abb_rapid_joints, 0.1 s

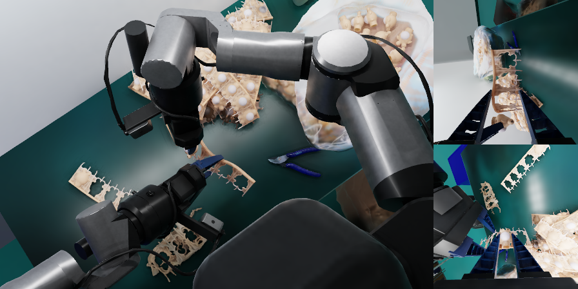R joints -73 -38 63 -68 -94 89 -121, 364 -85 200, -32 18 -93, 91 -22 -35, 25. L joints -68 44 -96 -103 -146 -1 -27, 304 -99 176, 7 -84 -54, -7 53 -84, 56. Camera 139 7 1182, 19 -14 -97, -58 -81 0
T_ROB_R: MoveAbsJ [-73.3,-37.7,62.6,-68.1,-93.6,89.4,-120.8], vmax, fine, tool0;
T_ROB_R: g_MoveTo 25.2;
T_ROB_L: MoveAbsJ [-67.9,44.4,-96.3,-103.0,-145.9,-1.2,-27.0], vmax, fine, tool0;
T_ROB_L: g_MoveTo 55.8;

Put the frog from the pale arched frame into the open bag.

T_ROB_R: MoveAbsJ [-73.4,-38.0,62.5,-68.5,-93.5,89.3,-120.6], vmax, fine, tool0;
T_ROB_R: g_MoveTo 0.0;
T_ROB_L: g_MoveTo 15.0;
